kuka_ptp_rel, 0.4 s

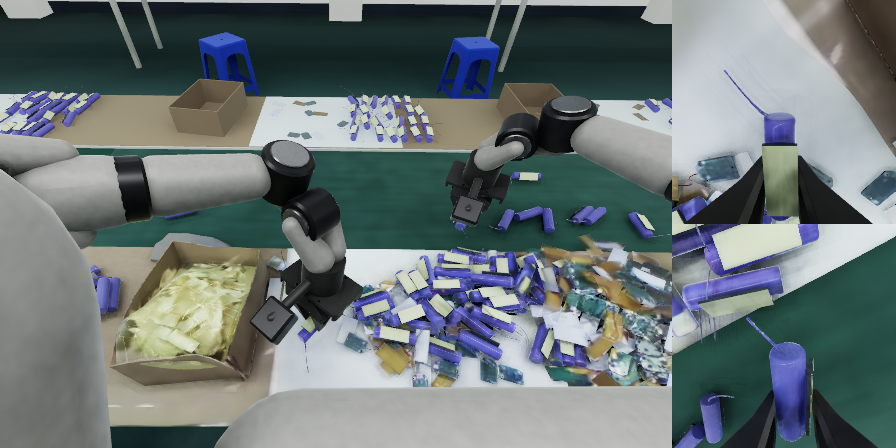R joints -45 46 -42 -89 -38 -37 -77, 543 -201 68, 8 -1 -100, 46 89 3, 23. L joints -57 44 -72 -111 -41 -70 -75, 315 86 55, -12 11 -99, 64 77 1, 19. Torso joints 598. Base. Camera 64 59 526, 70 -1 -72, -1 -100 0

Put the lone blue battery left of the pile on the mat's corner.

R: PTP_REL {A1 -1.38, A2 3.67, A3 -1.52, A4 -5.65, A5 3.50, A6 2.91, A7 -1.41}
R: GRIP(17.5)
L: PTP_REL {A1 1.42, A2 22.20, A3 -5.54, A4 -18.66, A5 0.72, A6 26.42, A7 3.28}
L: GRIP(13.6)
